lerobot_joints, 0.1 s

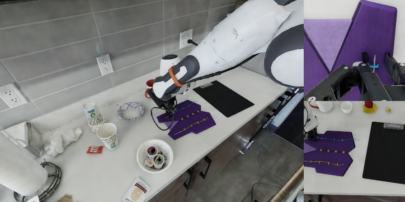R joints 32 42 -22 -101 21 140 93, 639 142 18, -1 0 -100, 100 -7 -1, 28. Camera 159 500 631, 67 -35 -65, -51 -86 -6
{"j1.pos": 32.2, "j2.pos": 42.4, "j3.pos": -21.5, "j4.pos": -101.2, "j5.pos": 21.3, "j6.pos": 139.8, "j7.pos": 93.1, "grip.pos": 32}

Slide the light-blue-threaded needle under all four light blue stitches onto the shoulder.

{"j1.pos": 32.4, "j2.pos": 42.6, "j3.pos": -21.5, "j4.pos": -101.1, "j5.pos": 21.2, "j6.pos": 139.9, "j7.pos": 93.3, "grip.pos": 32}
